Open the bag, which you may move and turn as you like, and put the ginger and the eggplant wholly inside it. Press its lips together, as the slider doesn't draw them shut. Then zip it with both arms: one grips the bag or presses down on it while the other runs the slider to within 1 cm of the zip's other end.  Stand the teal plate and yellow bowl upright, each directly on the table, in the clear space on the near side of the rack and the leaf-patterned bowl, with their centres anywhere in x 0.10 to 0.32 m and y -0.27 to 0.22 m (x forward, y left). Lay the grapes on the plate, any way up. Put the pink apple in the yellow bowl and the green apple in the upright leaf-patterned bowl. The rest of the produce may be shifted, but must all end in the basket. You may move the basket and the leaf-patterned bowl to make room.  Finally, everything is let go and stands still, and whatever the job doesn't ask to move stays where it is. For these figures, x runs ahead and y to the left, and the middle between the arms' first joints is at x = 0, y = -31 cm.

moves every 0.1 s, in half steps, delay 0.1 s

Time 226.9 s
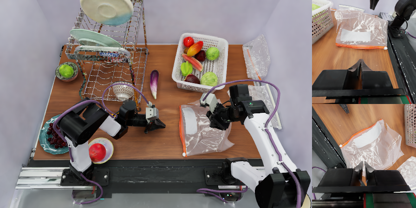C561 R560708342452584524549503587004 L513727346598522504505495400000

R588538524483536470500 L548514513510498491500
R581558522481538472500 L545516512508498491500
R574578524483542476500 L541516513508498491500
R569596522483544478500 L541516513508496491500
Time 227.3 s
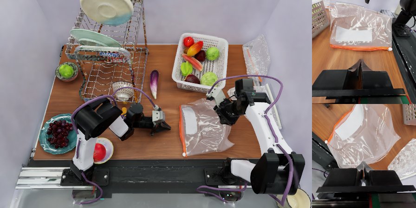C561 R573714346469592523564503577000 L519734347598521503504496400000

R551588516491532484500 L531504512506496492500
R532570516499520490500 L519494509506496492500
R517556516505510494500 L508494506
R511552516505506496500 L504494505
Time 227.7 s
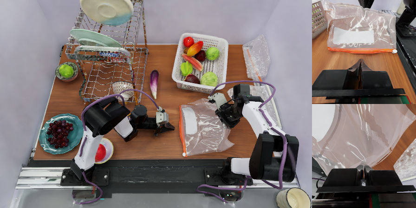C561 R579729347479596520574503567000 L524736348598519504504499400000

R508548512 L503494503
R507542508 L503494503
R507536508 L502494501
R506536507 L502494501
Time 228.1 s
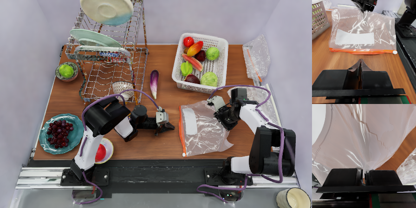C561 R580736348479596521575502566000 L524736348598518505506499400000

R506526505 L502494499
R505514503 L502496499
R505514503
R505514503
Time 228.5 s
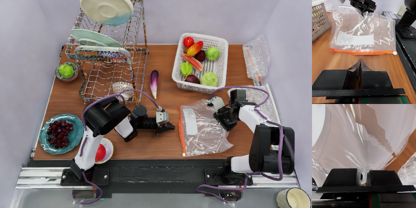C561 R580738348480596521576502565000 L524736348598518506506499400000

R505514503
R505514503
R505514503
R505514503
R505514503
R505514503
R505514503
R505514503
R505514503
R505514503 L512502499500498500500
R505514503 L526504497498496501500
R505514503 L538506495498492501500
R505514503 L541506498498490501500
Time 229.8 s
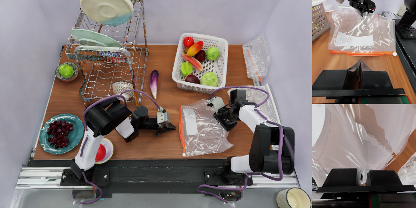C561 R580738348480596521576502565000 L526736347598517506506499400000

R505514503 L528504504498488501500
R505514503 L513502509500490500500
R505514503 L503502512500492500500
R505514503 L507502510
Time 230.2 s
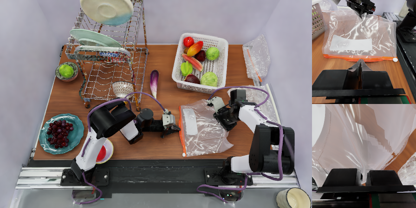C561 R580738348480596521576502565000 L531736346598518508508499400000

R505514503 L513502509
R505514503 L513502509
R505514503 L514502506
R505514503 L514504504
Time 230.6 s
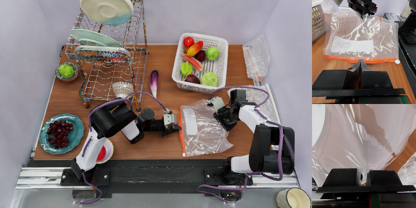C561 R580738348480596521576502565000 L532736347598517509509500400000

R505514503 L514504504
R505514503 L515506502
R505514503 L520506503
R505514503 L520506503
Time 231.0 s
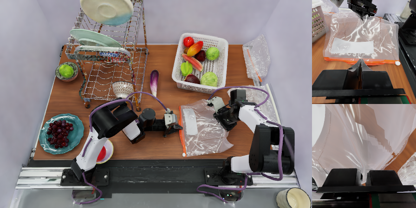C561 R580738348480596522576501565000 L533736347598516509509500400000

R504514501 L517506501
R502514499 L515506500
R499514498 L514506498
R499514496 L512506497
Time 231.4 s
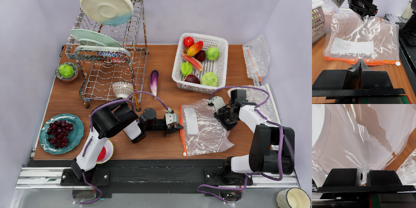C561 R581738349481596523576499565000 L534736348598516510510500401000

R497514497 L512506497
R496514495 L509506495
R494514495 L507506496
R494514493497496503500 L507506494
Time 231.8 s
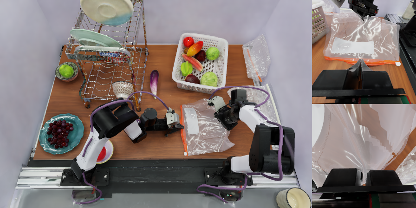C561 R581738349483596523576498564000 L535736348598517511511500401000

R491514492495496506500 L505506494
R491514492495496506500 L503506495
R490514493495498506500 L503506495
R489514491495496506500 L501506496
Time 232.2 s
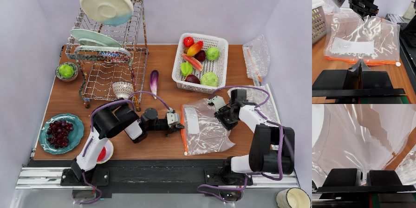C561 R582738350483596524577497564000 L536736349598517511511500401000

R489514491495496506500 L500506494
R491514490495498506500 L500504494
R491514490495498506500 L500504494
R491514490495498506500 L500506494
R491514490495498506500 L500504494
R491514490495498506500 L500504494
R491514490495498506500 L500504494
R489514491495498506500 L503498495
R489514491495496506500 L503490495
R491514490495496506500 L505484494
R491514490495498506500 L505478494
R491514490495498506500 L505472494
R489514491495498506500 L505468494
R491514490495498506500 L507462494
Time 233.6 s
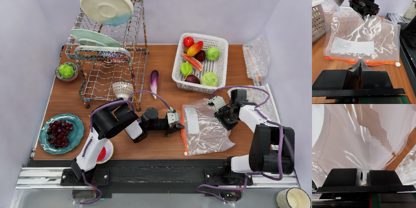C561 R582738350483596524577497564000 L536736349597519512512499401000

R491514490495498506500 L507458494
R491514490495498506500 L508452493501504496500
R491514490495496506500 L508446493502504493500
R491514490495496506500 L508446493504504493500
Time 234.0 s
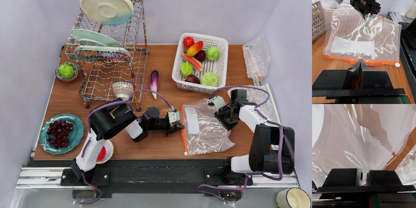C561 R582738350483596524577497564000 L536736349597522512513497401000

R491514490495498506500 L509446495505504490500
R489514491495498506500 L510448497507504490500
R489514491495496506500 L508448498507504488500
R491514490495496506500 L508448498507504488500
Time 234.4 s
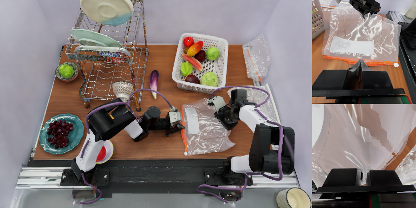C561 R582738350483596524577497564000 L536736348596523512513496401000

R491514490495498506500 L508448498507504488500
R491514490495498506500 L508452500507504488500
R489514491495496506500 L508458498507504488500
R491514490495498506500 L506470498507504490500
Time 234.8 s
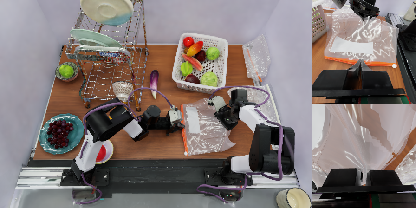C561 R582738350483596524577497564000 L536732348597522512513496401000

R491514490495498506500 L504482499506504492500
R491514490495498506500 L502490499505504494500
R491514490495498506500 L499496498
R491514490495496506500
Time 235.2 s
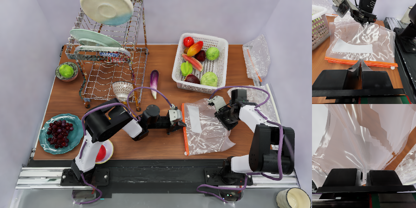C561 R582738350483596524577497564000 L537729348598518511512498401000

R491514490495498506500 L498504499
R489514491495498506500 L498508499
R489514491495496506500 L496510499
R491514490495496506500 L496512499
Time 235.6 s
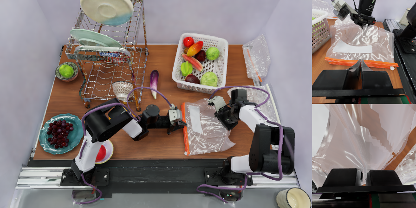C561 R582738350483596524577497564000 L537728348598516511511499401000

R491514490495498506500 L496512499
R491514490495498506500 L496510499
R489514491495496506500 L496510499
R489514491495496506500 L481510499497500505500
R491514490495498506500 L466510497498498507500
R491514490495498506500 L466510497498498507500
R491514490495498506500 L464518498498496507500
R491514490495498506500 L467520508499494504500
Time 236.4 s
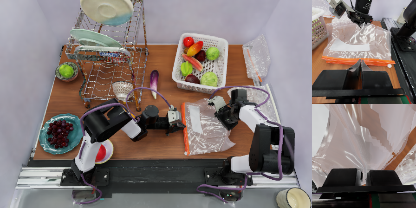C561 R582738350483596524577497564000 L536728346598517507508498400000

R491514490495498506500 L466526512501492504500
R491514490495496506500 L467526514501492504500
R489514491495496506500 L473526516502492501500
R489514491495496506500 L479530514502492501500
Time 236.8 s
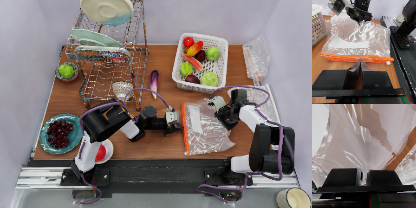C561 R582738350483596524577497564000 L534729345598518507508497400000

R489514491495496506500 L481536514501492504500
R491514490495498506500 L481542512499492504500
R491514490495498506500 L481538512499492504500
R491514490495498506500 L481532512501492504500
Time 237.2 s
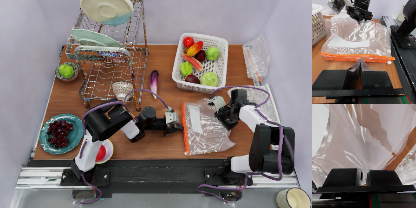C561 R582738350483596524577497564000 L534731345598517507507498400000

R491514490495498506500 L481528512501492504500
R491514490495498506500 L481524512499492504500
R491514490495496506500 L481526512500492506500
R489514491495496506500 L479528512500492506500
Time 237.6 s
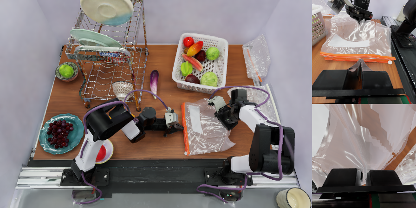C561 R582738350483596524577497564000 L534731345598516507507498400000

R489514491495496506500 L479528512500492506500
R489514491495496506500 L481526512499492504500
R491514490495498506500 L486518510499494504500
R491514490495498506500 L494506508
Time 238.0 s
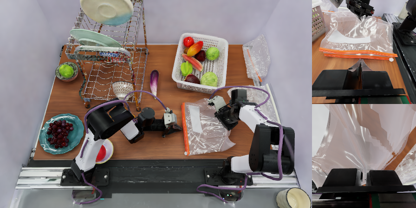C561 R582738350483596524577497564000 L532734346598519508509498400000

R491514490495498506500 L500496506
R491514490495498506500 L502496506
R491514490495498506500 L501496504
R489514491495496506500 L501496502
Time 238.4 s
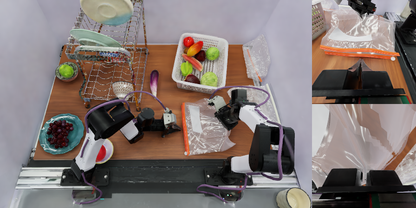C561 R582738350483596524577497564000 L531735347598520510510498401000

R489514491495496506500 L502496501
R491514490495498506500 L502496499
R491514490495498506500 L502496499
R491514490495498506500 L502496499
R489514491495496506500 L502496499
R491514490495498506500 L502496499
R491514490495498506500 L502496499
R491514490495498506500 L502496499
R489514491495496506500 L511490501501500496500
R489514491495496506500 L519484501
R491514490495498506500 L532484501
R491514490495498506500 L545482504503500495500
R491514490495498506500 L549478504
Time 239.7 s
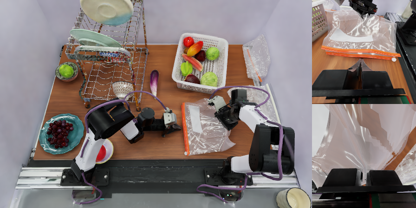C561 R582738350483596524577497564000 L532734348598518511511499401000

R491514490495498506500 L546482501
R491514490495498506500 L535482500
R491514490495496506500 L529476500494500502500
R489514491495496506500 L535468500494500502500
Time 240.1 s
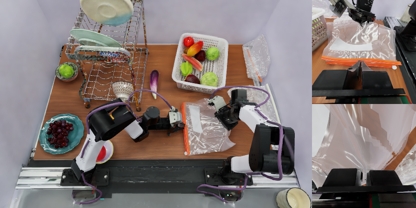C561 R582738350483596524577497564000 L538731348598517510510501401000

R489514491495496506500 L548456501
R489514491495496506500 L555450503
R491514490495498506500 L554456501
R491514490495498506500 L544468500
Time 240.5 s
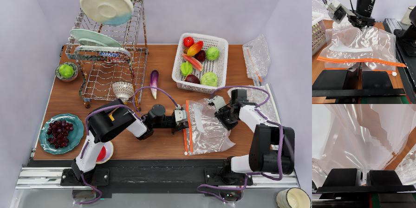C561 R582738350483596524577497564000 L544727348598517510510501400000

R491514490495498506500 L531476499494498500500
R491514490495498506500 L527478500
R491514490495498506500 L525478499
R491514490495496506500 L527476498
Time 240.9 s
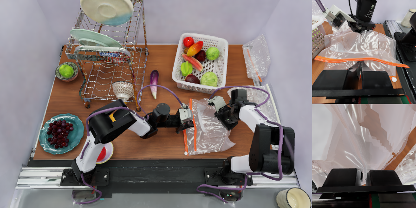C561 R582738350483596524577497564000 L548726348598518510510501401000

R489514491495496506500 L529474498
R489514491495496506500 L529474498
R489514491495496506500 L529474498
R491514490495498506500 L522478498
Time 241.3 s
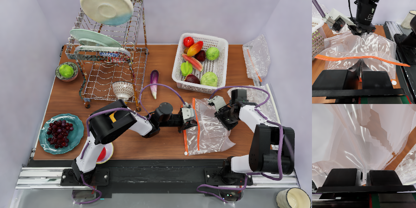C561 R582738350483596524577497564000 L550724348598518510510500401000

R491514490495498506500 L518482497
R491514490495498506500 L514486498
R491514490495498506500 L512486499
R491514490495498506500 L512484499
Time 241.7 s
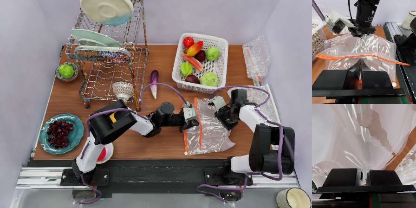C561 R582738350483596524577497564000 L551724348598518510510500401000

R491514490495498506500 L512484497
R489514491495496506500 L512486497
R489514491495496506500 L508490498
R489514491495496506500 L504494499
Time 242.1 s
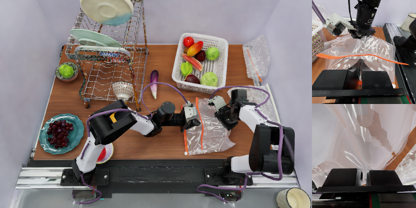C561 R582738350483596524577497564000 L552723348598518510510499401000

R491514490495498506500 L500496500
R491514490495498506500
R491514490495498506500 L501496502
R491514490495498506500 L501496502
R491514490495498506500
R491514490495496506500
R489514491495496506500
R489514491495496506500
R489514491495496506500
R491514490495498506500
R491486490495498506500 L477498500
R491458490495498506500 L456500498
R489428491495498506500 L424504495
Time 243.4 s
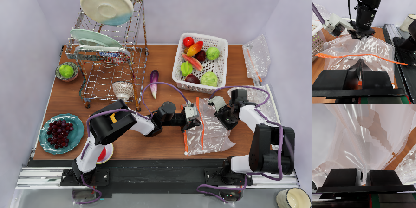C561 R582738350483596524577498564000 L552722348598518510510498401000

R490400493495498506500 L398508494
R487386500499506502514 L387512500502498499514
R484390496497514503509 L387512500502496499506
R476406488492528502519 L405506503502488501507
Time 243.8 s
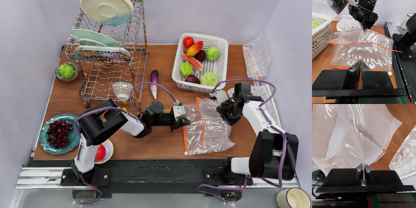C561 R581726352482595526577497563006 L539722349597518514515497401005

R469414488490538503509 L419504509502478501500
R469418494490546501521 L437500519503466503508
R473418500494552500514 L442506529500454506507
R471424508494556495520 L441512542498444509511
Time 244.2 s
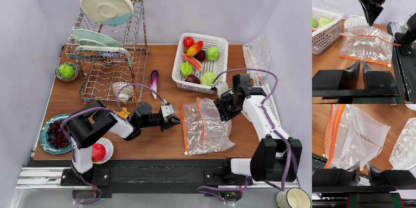C561 R576713354484595528587500549032 L527719352595518526527499404011

R466436512494556493511 L443514546495438510507
R455456526494554487509 L441522547491436511511
R451470537494550481500 L439530547489434512507
R444484550497548474500 L436536552487434514510
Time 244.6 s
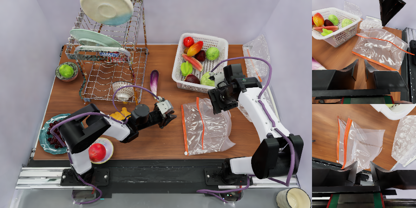C561 R569707358491595529594499533043 L523716358586517549549500413021

R444490558500548471500 L433540555486432515506
R452490556504544472500 L435538556487434512508
R463488551507542473500 L442528559490434509505
R478484540507536475500 L450518563493436506507
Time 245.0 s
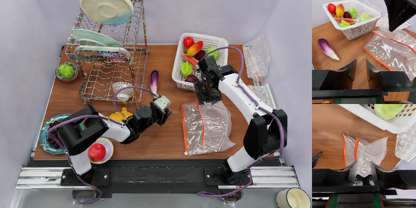C561 R557709367505596526598490518044 L516718366567523571573500431030

R485480534508530477500 L454516563493436504500
R497480518505522482500 L451526562492436507506
R508478506504514484500 L450542563488436510500
R514476498503510489500 L449554561486438510506
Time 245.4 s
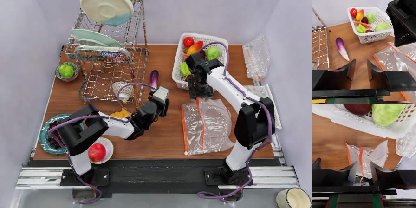C561 R552710372515595526598483505044 L511713377542521588591497458038

R516476497503506489500 L448556559487438512500
R512476499504504491500 L446554557487438512506
R513476500504502491500 L445552556489438512500
R510478499504502491500 L444552552489440512505
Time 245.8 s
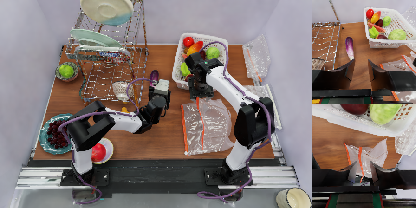C561 R553709372517595527598481503044 L509713386518524595598496482044

R508486498502500493500 L441558548487442512500
R503494497 L436572552487456512500
L433582555489468514500
L440580538489480514500
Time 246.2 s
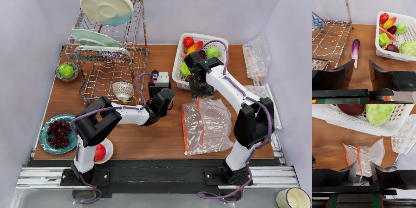C561 R554707372521594527597478502044 L506714394500525597600495501046

L456570521491488513500
L478546504495494510500
L489536499496496507500
L491536496496496507500
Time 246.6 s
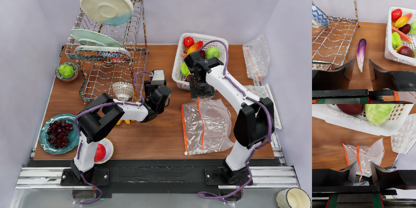C561 R554707372521594527597478502044 L500719398494527596600498507046

L491536496496496507500
L491532496496496507500
L491524498497498505500
L493512498
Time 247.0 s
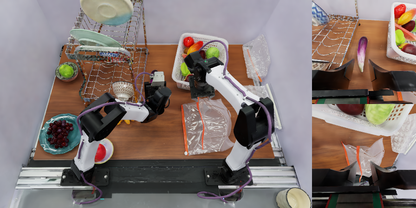C561 R554707372521594527597478502044 L499723398492529595600501508046

L496502499
L497502497
L497504497
L497504497
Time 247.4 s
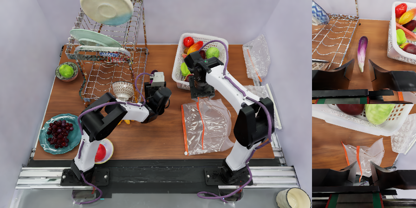C561 R554707372521594527597478502044 L499723398492528596600500509046

L495504497
L497506497
L497504497
L499504496
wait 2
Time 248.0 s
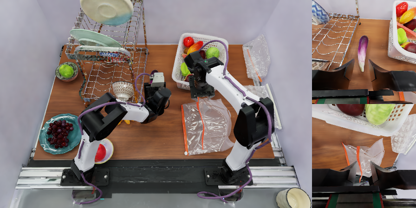C561 R554707372521594527597478502044 L499724398492529595600501509046

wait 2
R488516493 L498518509
R478532488499500496500 L499540517500498500500
R475546486 L498554521
R484560482498502492500 L498564523
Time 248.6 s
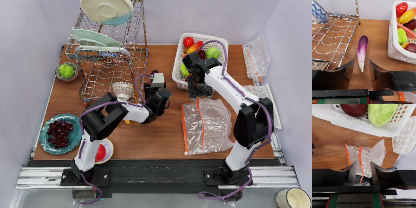C561 R551708372519594529598479504044 L499726398492528596600500509046

R504566486495506491500 L499546525
R517566493497506490500 L503526526
R522560498497506490500 L509508524505500494500
R522558498497506490500 L512500521505502494500
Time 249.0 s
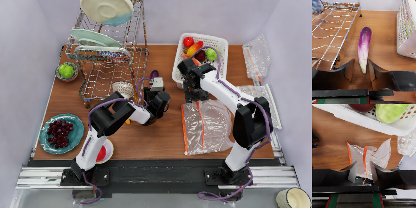C561 R548714370519594529598479505044 L497736399489530595599503510046

R523552500497506490500 L512498519
R523544500497506490500 L509498518
R524542497495506491500 L509496516
R526544495495506491500 L509498516
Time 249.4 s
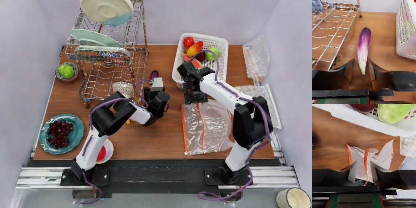C561 R548717371519593531598479504044 L498736400490529595599501511046

R529546492493504490500 L509498516
R526544490493504490500 L508496514
R527540492493504490500 L508498512
R527538494493504490500 L507498508
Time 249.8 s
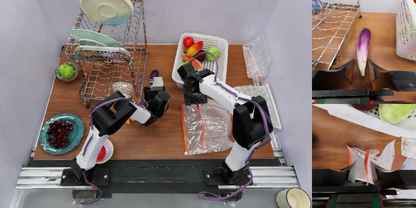C561 R548719371518593531598479504044 L498736401490529595599501510046

R527538492493504490500 L507498504
R528536490493504490500 L504498501
R528532490493504490500
R528530490493504490500
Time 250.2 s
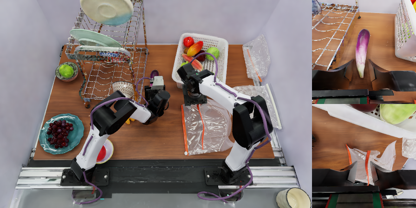C561 R548720371518593531598480504044 L499736402491529595600501509046

R529528492493504490500
R528528490493504490500
R526524490493504490500
R517518493493502492500
